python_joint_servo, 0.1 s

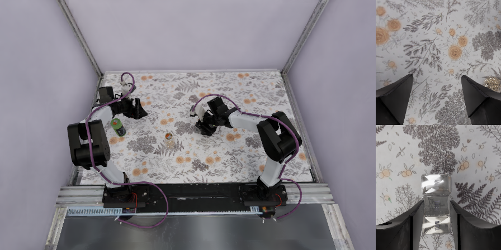R joints 32 103 59 -13 -21 -30, 313 -52 46, 23 58 -78, 93 -36 1, 39. L joints 10 96 58 -14 44 19, 389 264 112, 56 -61 -56, -54 -78 31, 72. Camera -196 25 966, 51 0 -86, -1 -100 -1
right.servo_j([0.561, 1.790, 1.023, -0.234, -0.375, -0.526])
right.gripper.move(0.039)
left.servo_j([0.169, 1.672, 1.010, -0.247, 0.776, 0.340])
left.gripper.move(0.072)

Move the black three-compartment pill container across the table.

right.servo_j([0.527, 1.966, 1.297, -0.406, -0.507, -0.712])
right.gripper.move(0.022)
left.servo_j([0.149, 1.778, 1.035, -0.130, 1.025, 0.497])
